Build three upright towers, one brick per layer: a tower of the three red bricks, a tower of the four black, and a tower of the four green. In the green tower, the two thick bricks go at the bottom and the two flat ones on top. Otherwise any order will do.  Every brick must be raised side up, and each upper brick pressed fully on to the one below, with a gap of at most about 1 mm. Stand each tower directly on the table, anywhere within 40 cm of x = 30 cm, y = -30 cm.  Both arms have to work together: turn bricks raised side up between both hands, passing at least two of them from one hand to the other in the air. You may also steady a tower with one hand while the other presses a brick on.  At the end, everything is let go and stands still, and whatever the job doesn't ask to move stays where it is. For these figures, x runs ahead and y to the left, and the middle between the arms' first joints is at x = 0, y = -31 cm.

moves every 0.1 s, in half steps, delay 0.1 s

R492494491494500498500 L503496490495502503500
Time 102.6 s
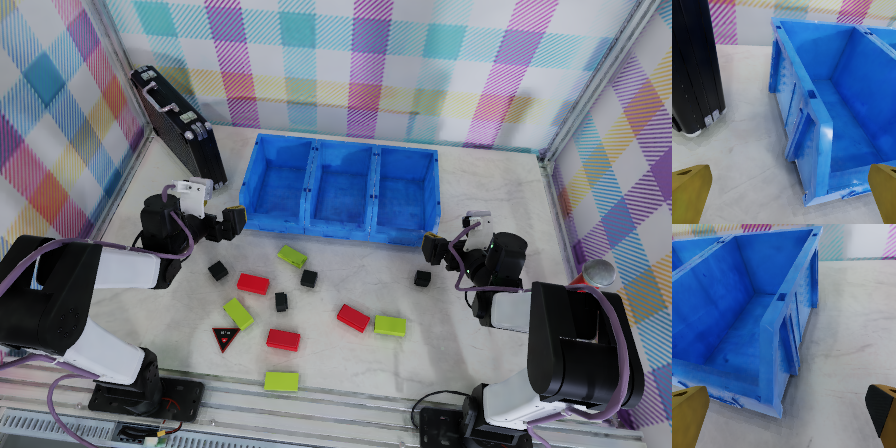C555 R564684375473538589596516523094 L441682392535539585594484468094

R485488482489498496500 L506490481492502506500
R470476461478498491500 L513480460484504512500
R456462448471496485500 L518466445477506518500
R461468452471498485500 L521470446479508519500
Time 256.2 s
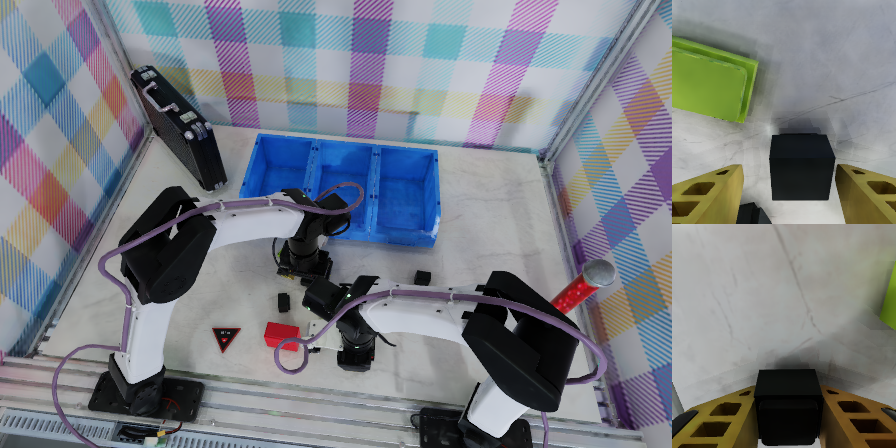C555 R515705314503600498509502600031 L487704355498600498597502475056

L513510506
L509506505
L506502502
hold
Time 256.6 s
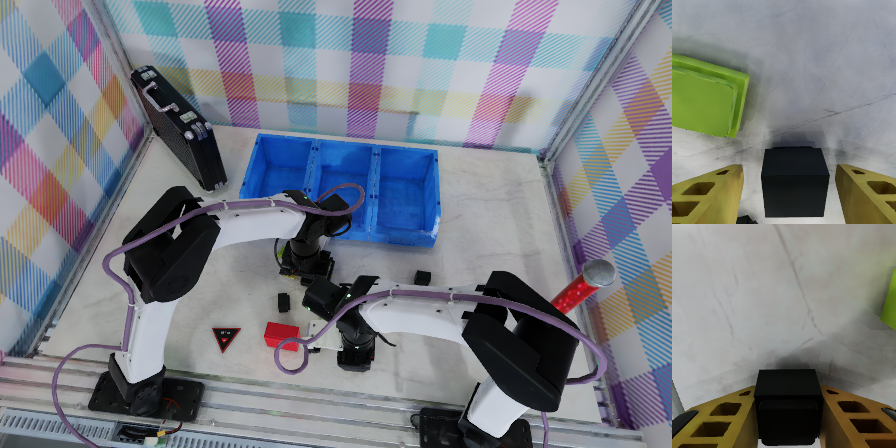C555 R514705314503600498509502600031 L488705356499600499597501475056

hold
hold
hold
R497498501502500501514 L499500497499500502479
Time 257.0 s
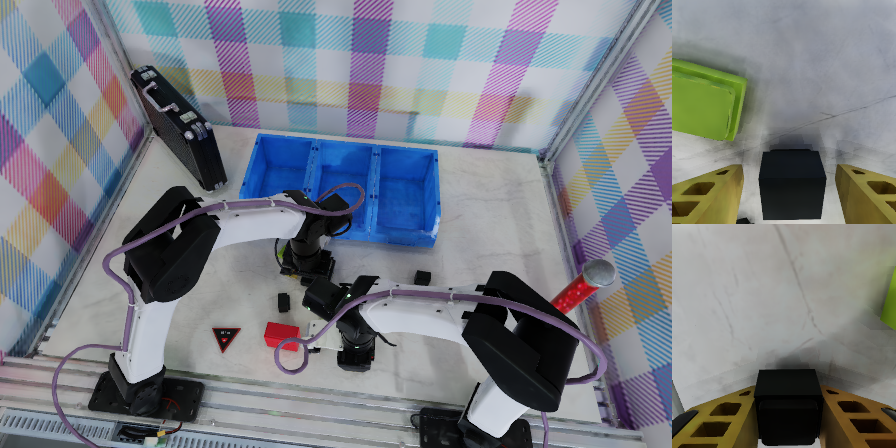C555 R515705314503600498509502600031 L489705357500600500597500475056

R497496501502500501506 L499500497499498502479
R497494503503500503520 L499500497499500502478
R497492503503500503514 L498500499499500502489
R492482504503500503510 L498500499499500502493
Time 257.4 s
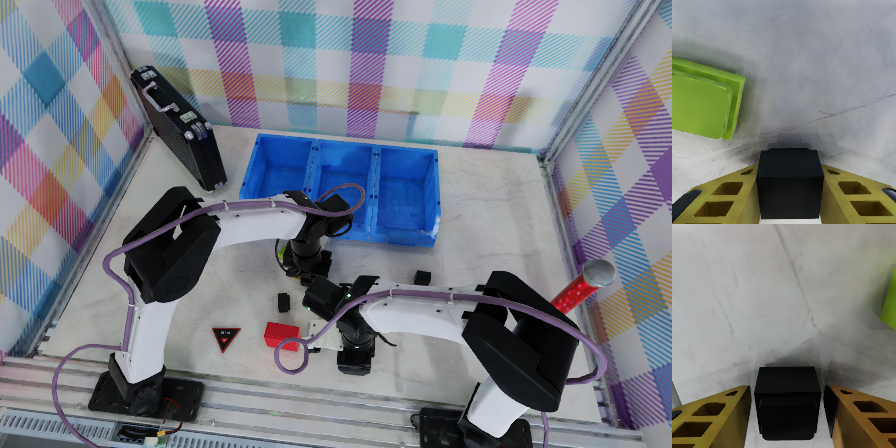C555 R515705314503600498509502600049 L489705356500600500597500476031

R489470507505500506500 L498500499499500502494
R489446509506500508500 L501488503500500500494
R486422510506500508500 L505476506503500499504
R484408516510498520500 L506452506502500494500
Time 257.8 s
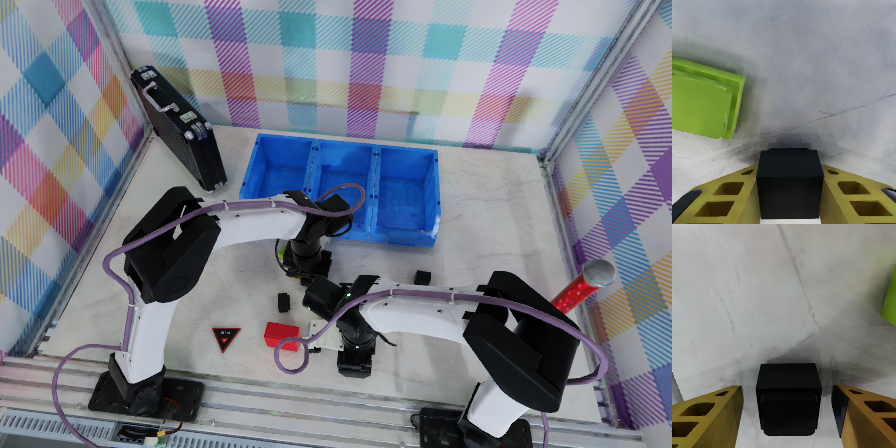C555 R515703314503600498509502600053 L489705356499600500597500476031

R488408517512498529500 L508428509503500490500
R498422520511496539500 L510422507503502478500
R499434523511492545500 L511420506501502463500
R500450527511490550518 L511422504501504450500
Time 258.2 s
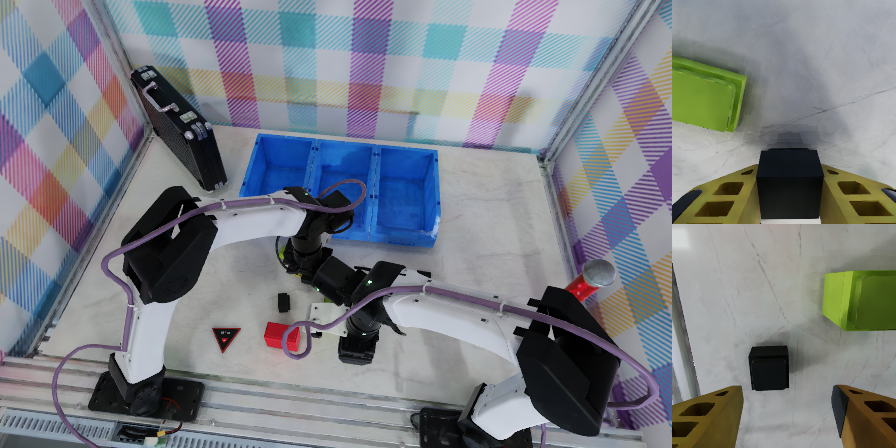C555 R513691318489599503510498599053 L490702356501600499597499476031

R492458533514486555518 L512430508500504439500
R480458542517484560510 L520438515502506434500
R474454548520482563500 L529442515503508430500
R471452552524482564500 L539436517507510425500
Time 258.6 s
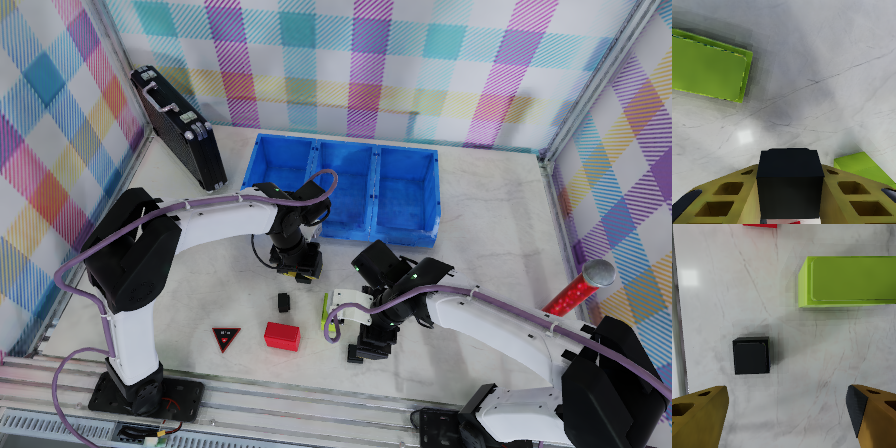C555 R518688322468595505510498599071 L487697355520598495595479478031

R468452553525482567500 L543430518510510423500
R468450555527480567500 L544426520512510422500
R467446557529480568500 L543422522513510420500
R467444559531480569500 L543420522513510420500
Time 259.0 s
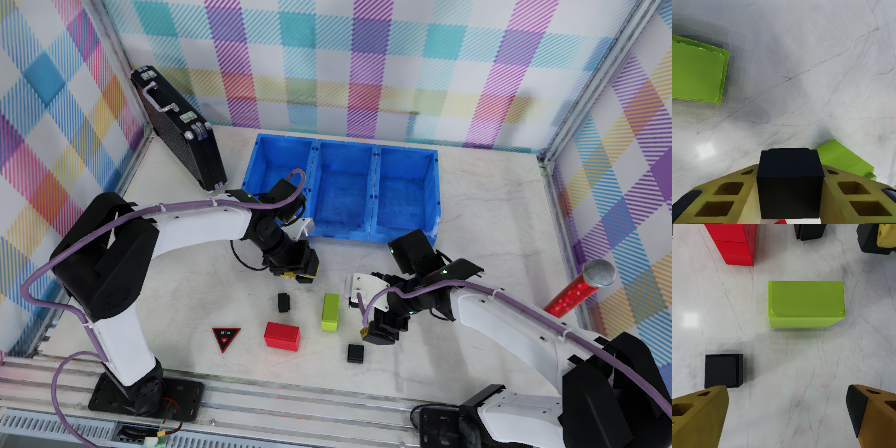C555 R518687330444583509509496599071 L488695354546589492586454480031

R469446557531480569500 L541416523515510419500
R472450556529480566500 L541412523517512419500
R474450555529480566500 L539408521518510418500
R474448555531480567500 L537404522518510418500
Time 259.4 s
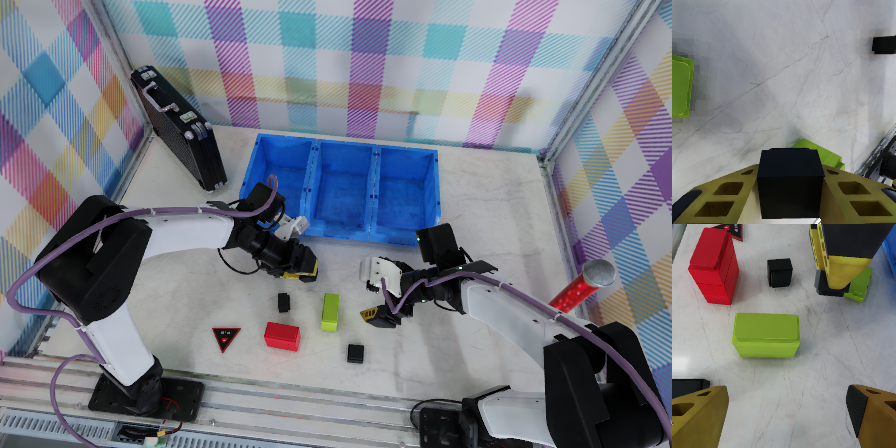C555 R518684338423563512509491599071 L491694354568573491570431481031

R477446553533482567500 L534400519518508418500
R479444554533482567500 L533396521518508418500
R481440553533482567500 L529398520518510418500
R479438552534484565500 L527402519517510419500
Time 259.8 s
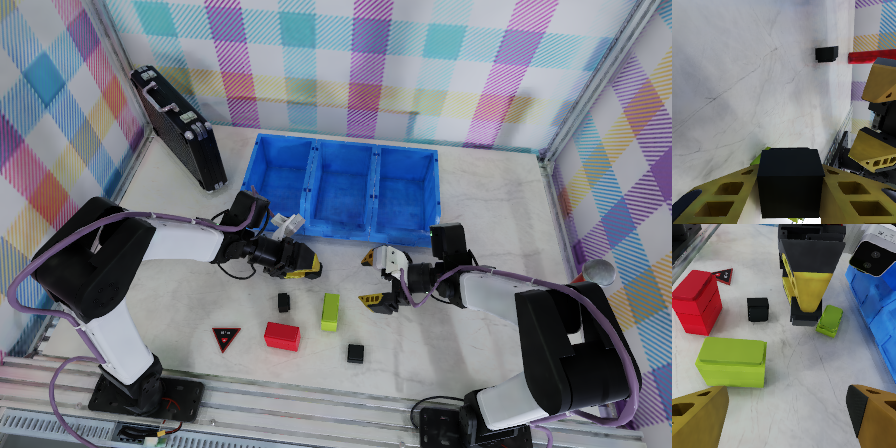C555 R517684346409538514509487599071 L494689355587549491547414482031

R479436546533484561500 L522414517517510426500
R481436532529486547500 L515420511519510439500
R478434524528488536500 L512418510523510448500
R477440514525490527500 L510418507525508453500
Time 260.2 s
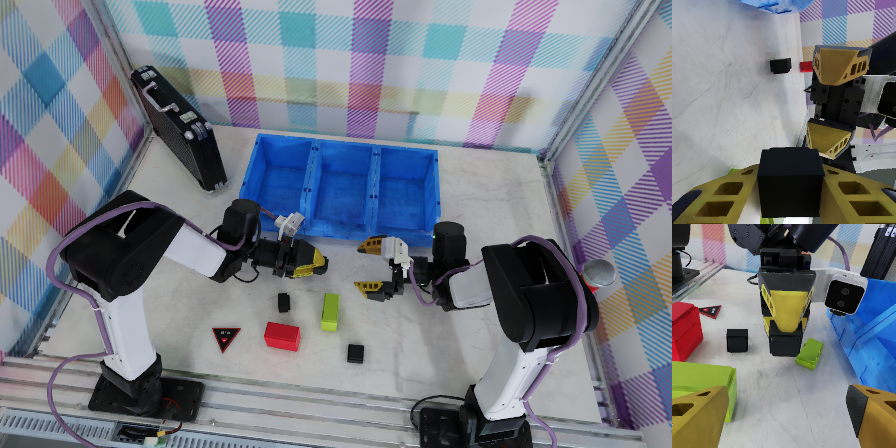C555 R514683353402515513510484598071 L497686356597524491523404485031

R477446507523492520500 L507428504523508459500
R475452505520494517500 L504442499520506464500
R474462502517494514500 L503446497520506471500
R472466502513494511500 L504448493521506475500
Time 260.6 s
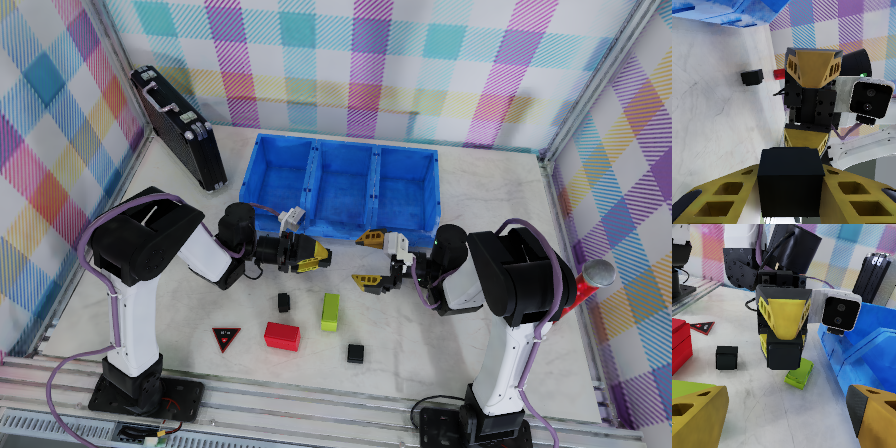C555 R513680355401506512511480597071 L499682358599511492509402484031

R473466506515496507500 L506450494521506479500
R474468509513498506500 L507458492520506483500
R479472508511498504500 L505464491519506487500
R483476507511500504500 L504466495518506489500
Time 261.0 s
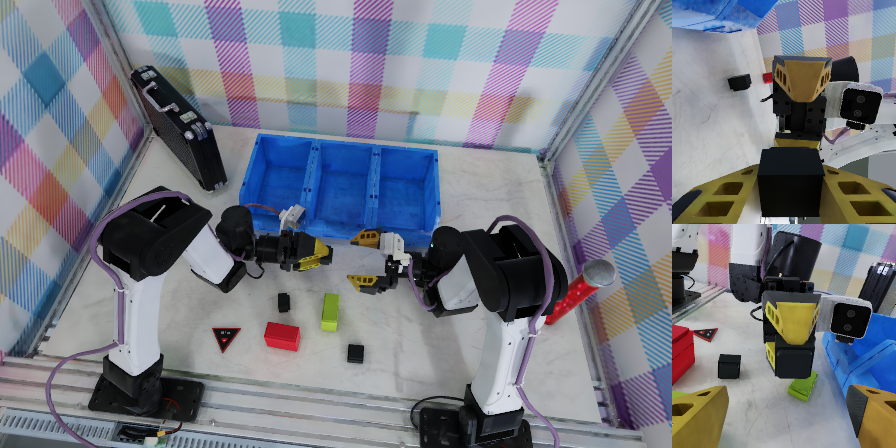C555 R510679354401504509508479597071 L500680358600506492504402483031

R486478510511502504500 L501466496518504489500
R488478511510502503500 L501468498518504489500
R488478511510502503500 L501468498518504489500
R488478511510502503500 L501472498516504490500
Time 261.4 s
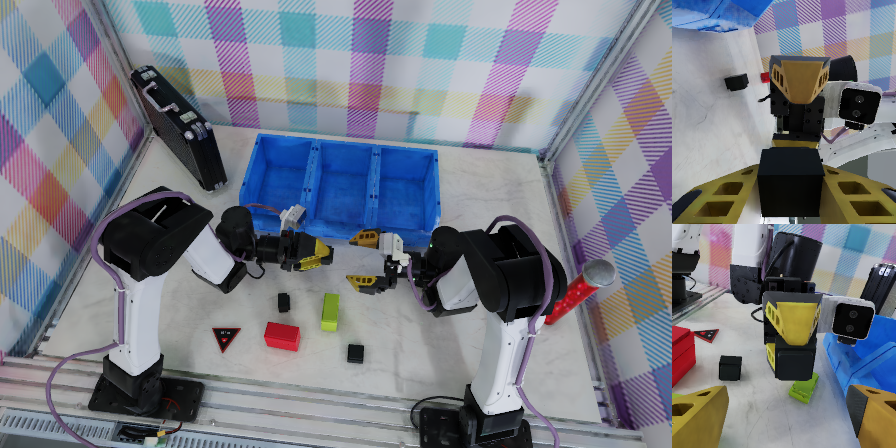C555 R510679354400503509508478597071 L500679358600505492503402481031

R491478510510502503500 L501476498513504492500
R493484508508502502500 L500482500510502495500
R498488506 L500488500505502497500
R499492502 L499494502
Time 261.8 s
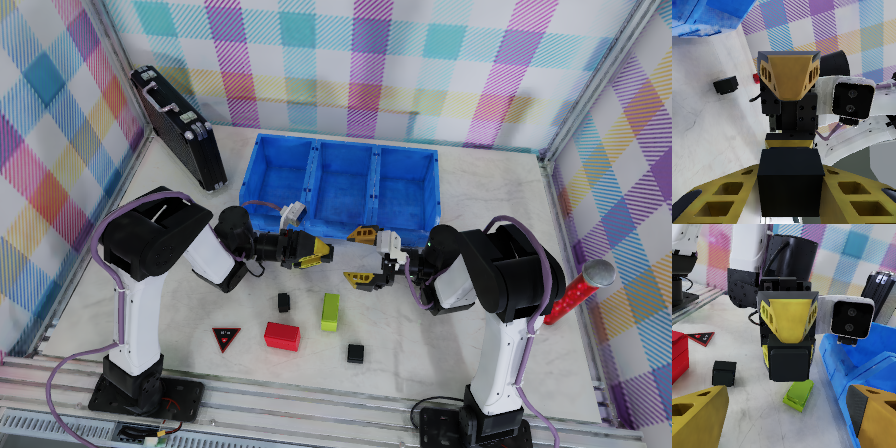C555 R509677355400502509509475597071 L500676357599502490499403476031

R500496500 L501496503
L501496503
hold
hold
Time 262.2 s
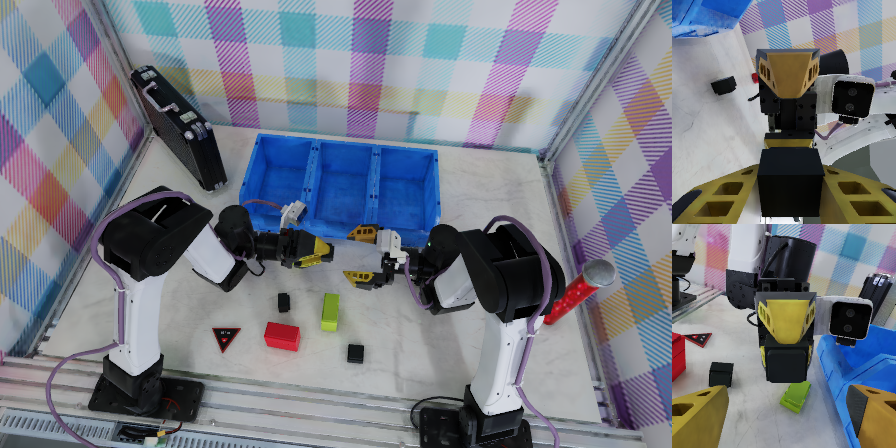C555 R508677356401502510509475596071 L500676357599501489499403475031

hold
R494498500
R487498500
R474500502501500503500
R467500506
R468502509
R474510510
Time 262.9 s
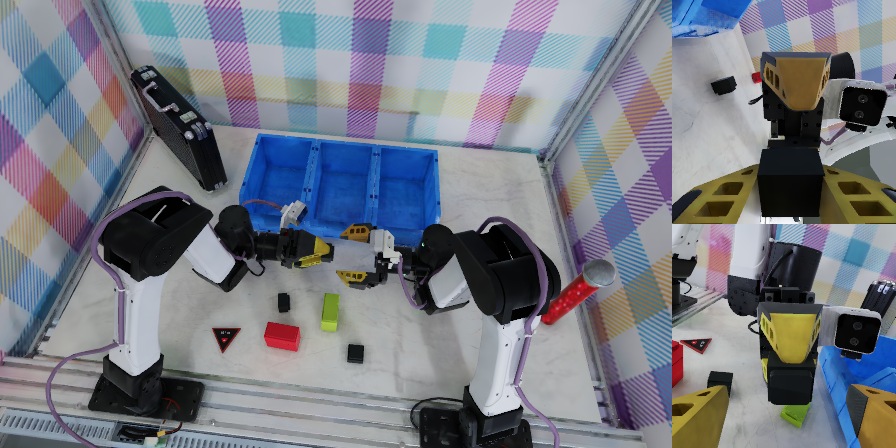C555 R504675355400501508508472596071 L500676357599501489499403476031

R480518510494506500500
R482520509492506498500
R482520509492504498500
R486518510494504498500
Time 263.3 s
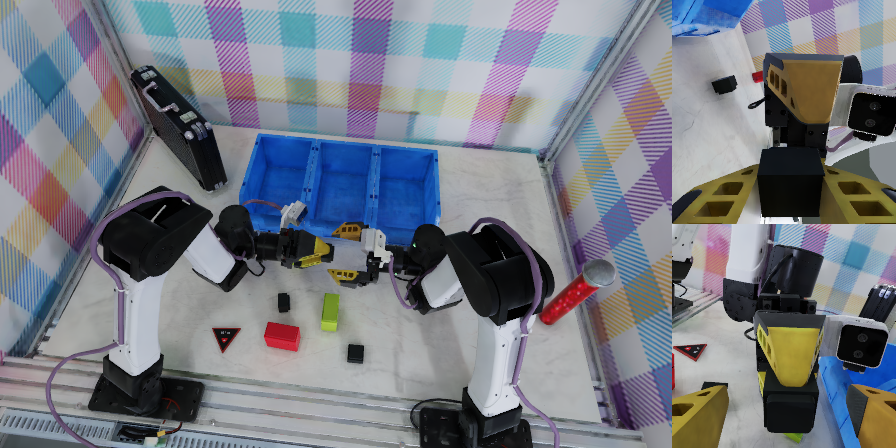C555 R500674356400500509509472596071 L500676357599502489499403476031

R486520510494502498500
R487524508492502498500
R489526507490502497500
R494524506490502497500
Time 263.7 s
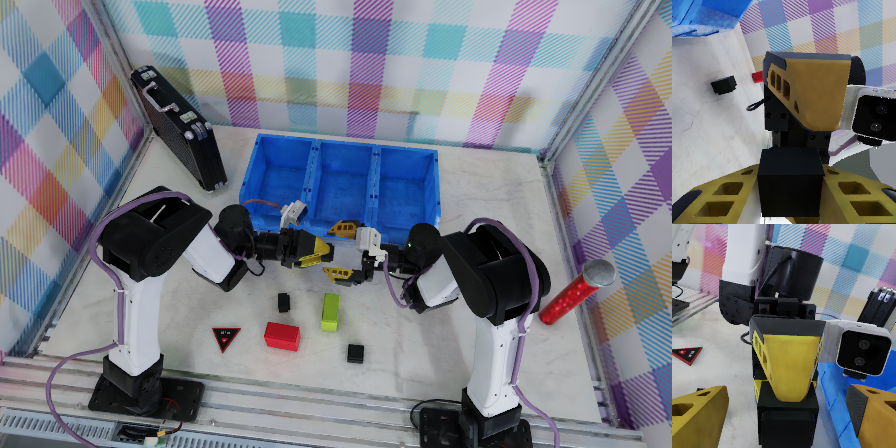C555 R498674356400499510509471595071 L500676357599502489499403476031

R498524506490502497500
R500524506490502497500
R500524506490502497500
R501524504490502497500
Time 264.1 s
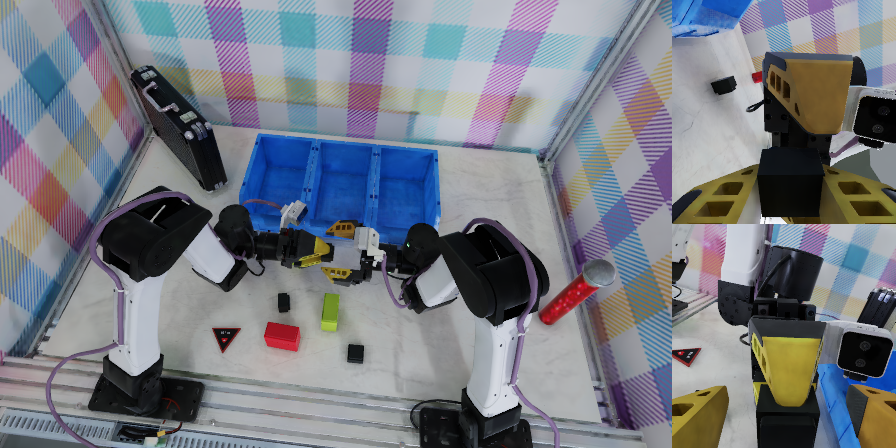C555 R498674356401499510510471595071 L500676357599502489499403476031

R501522504492502498500
R501516503494500498500
R499510502
R500504500
